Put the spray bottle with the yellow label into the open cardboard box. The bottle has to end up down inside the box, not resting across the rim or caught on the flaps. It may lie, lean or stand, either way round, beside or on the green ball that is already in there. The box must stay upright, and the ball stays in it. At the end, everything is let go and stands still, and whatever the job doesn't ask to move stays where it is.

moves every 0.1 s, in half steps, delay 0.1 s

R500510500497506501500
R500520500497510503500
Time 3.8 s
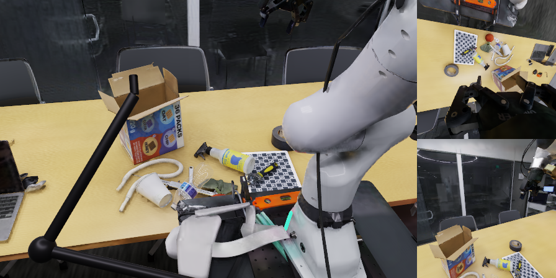C537 R545588494469595499408470474088e573512374

R500542500493524506500
R500560504489534510500
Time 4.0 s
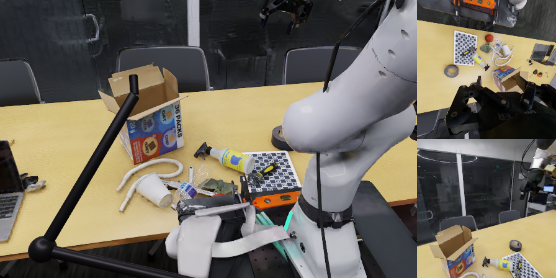C537 R545590493469595499408470477088e573512375

R500578504485544513500
R504588506485548515500
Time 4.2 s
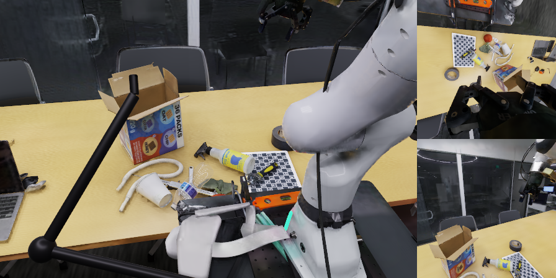C537 R545595493466594498407467486088e572512376

R504592506483552514500
R505594504483554514500
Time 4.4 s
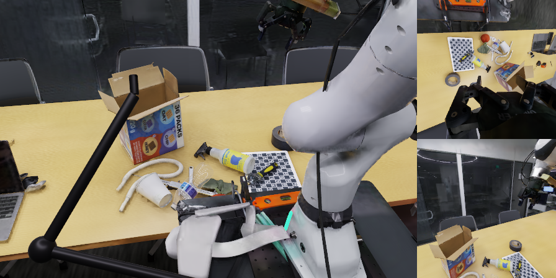C537 R545600494464593498407464495088e572512377

R505594504483554514500
R505594502483554514500
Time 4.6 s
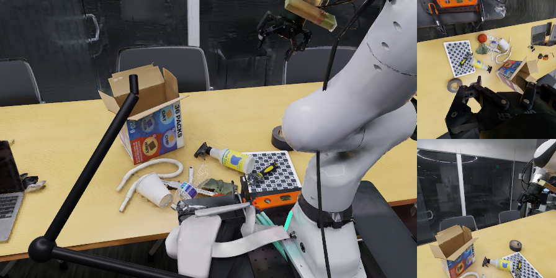C537 R545607494461592498408461509088e572512379

R505594502484554512500
R507594503484554512500
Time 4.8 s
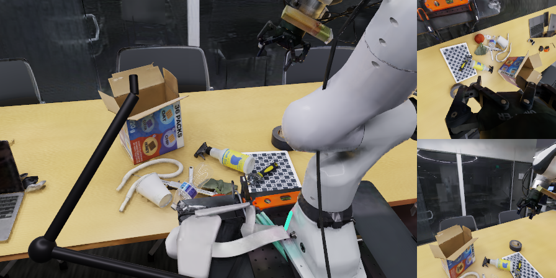C537 R545614494458591500412459522088e571511381

R507596503484554512500
R508596501483554514500
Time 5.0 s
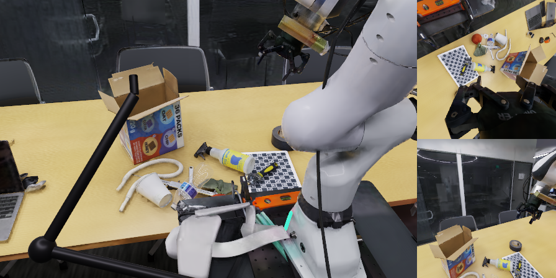C537 R545621494455589501416457534088e571511384

R510596502483554514500
R512596503481554513500
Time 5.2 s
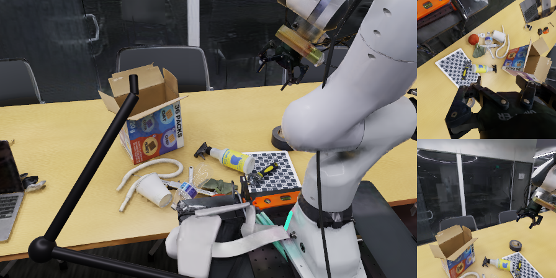C537 R545631493451587504425456549088e570511389

R511596505482554512500
R509598504482554512500
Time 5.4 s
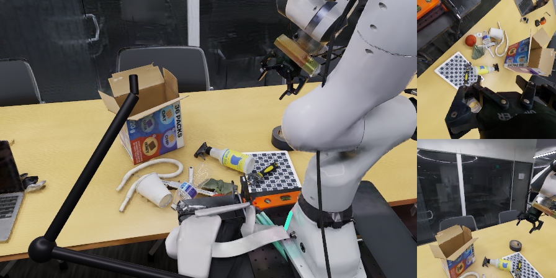C537 R546638493449586506434456561088e570511393

R508598506482552512500
R506598505482552512500
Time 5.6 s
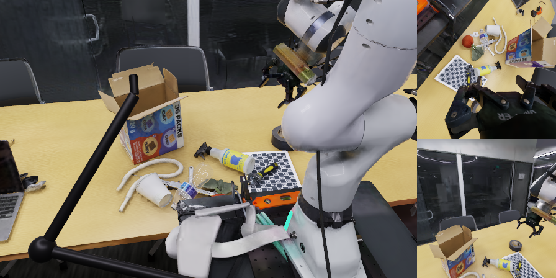C537 R546643493447585509441457568088e569511397

R508598506482550512500
R508598506482550512500
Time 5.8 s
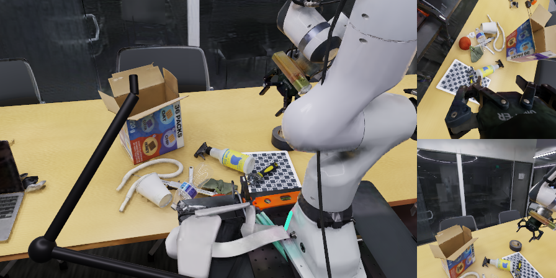C537 R546651493445583512456459580088e568512405

R510598507483548510500
R509596510483548510500
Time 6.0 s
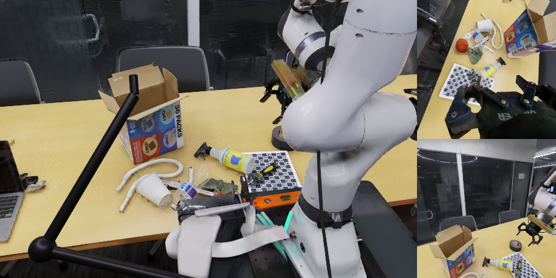C537 R546658493444582515468462587088e567514411

R509594515483548510500
R507594518483548510500
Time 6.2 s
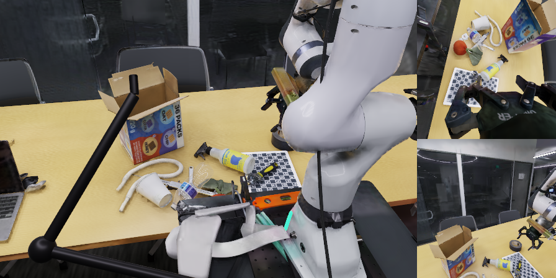C537 R546663492444581517477465591088e566515416

R506594520483548508500
R505594522483548508500
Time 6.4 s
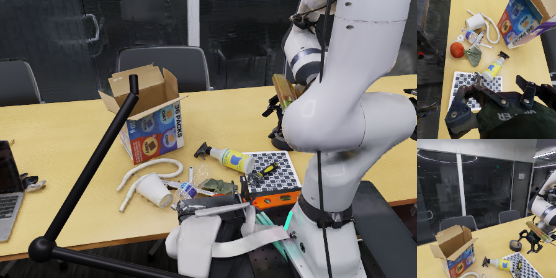C537 R546670492443580521490468594088e565518422

R503592523483548508500
R501590522483548508500
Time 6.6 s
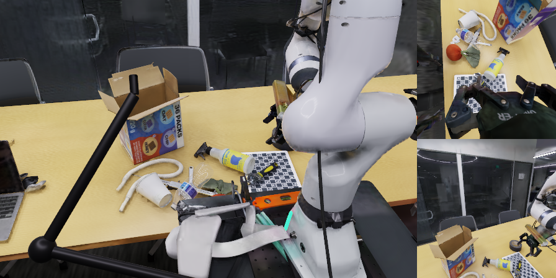C537 R546677493444579525506474596088e563522429

R501586522484548511500
R499584522484548511500
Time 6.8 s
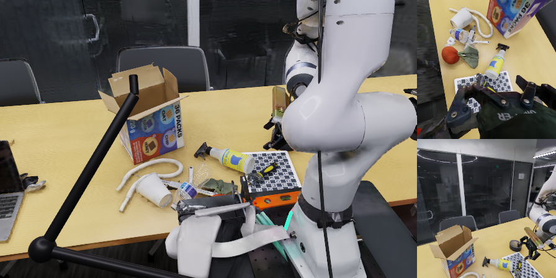C537 R546682493445579527515477596088e562524434

R500560520490534509500
R497554521489532510500
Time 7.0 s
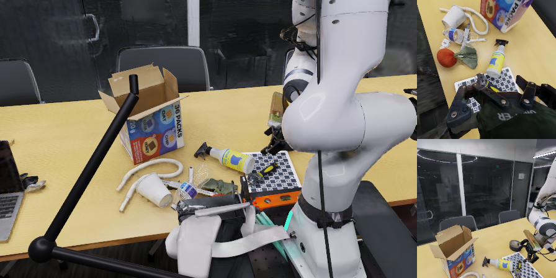C537 R546688494447579530526482595088e561528439

R496546524491534511500
R496540524491534511500
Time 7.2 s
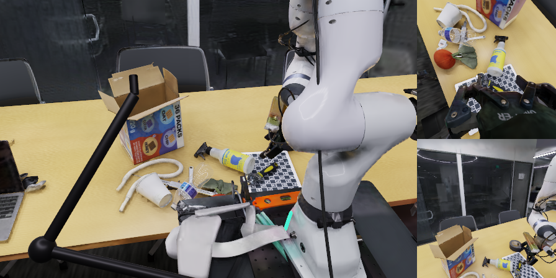C537 R546693494448580532534485593088e560531443

R495536522491532511500
R493532521491528511500
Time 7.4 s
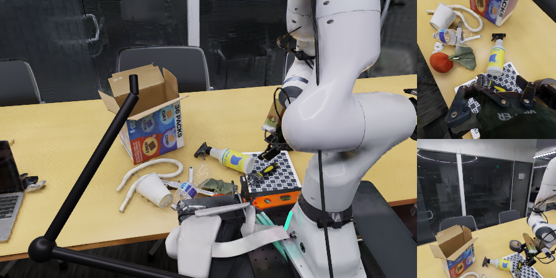C537 R546695495450580533541488590088e560533445

R493526521493526510500
R494522519495524511500
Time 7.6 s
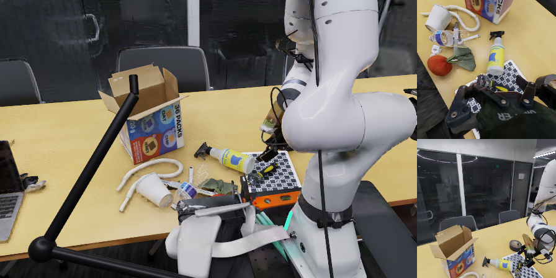C537 R546697495450580534545490589088e559535446

R494520517496522509500
R494518517496522509500
